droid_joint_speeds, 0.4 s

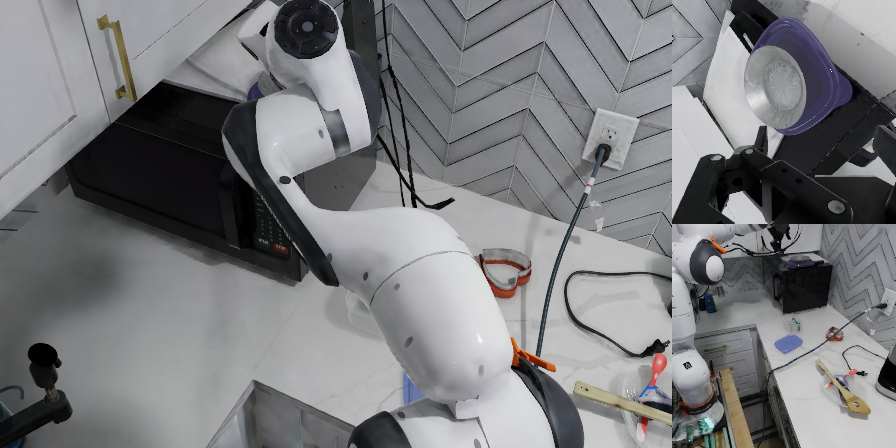R joints 18 8 22 -77 -16 129 -73, 622 435 465, 63 29 -72, -65 -30 -69, 88. Camera -217 76 1113, 65 24 -72, 34 -94 0

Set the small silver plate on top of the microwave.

[0.00, 0.00, 0.00, -0.01, 0.00, 0.00, 0.00, 0.00]
